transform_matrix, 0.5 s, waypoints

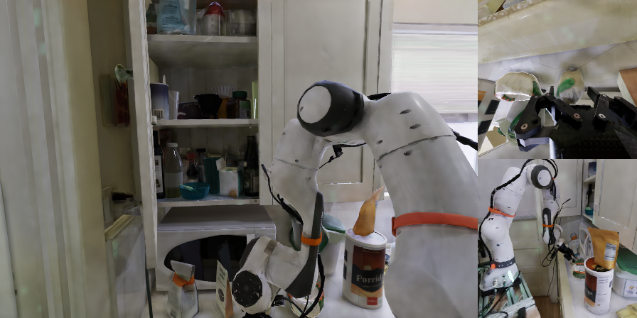R 499 -27 41, 53 -54 -65, 68 73 -6, 83. Camera -80 413 598, 85 -51 -10, -52 -86 -1
matrix: -0.510 0.678 0.528 0.499 0.413 0.732 -0.542 -0.027 -0.754 -0.058 -0.654 0.041; gripper: 0.083

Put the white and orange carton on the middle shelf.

matrix: -0.519 0.659 0.544 0.455 0.402 0.750 -0.525 0.027 -0.754 -0.054 -0.654 0.103
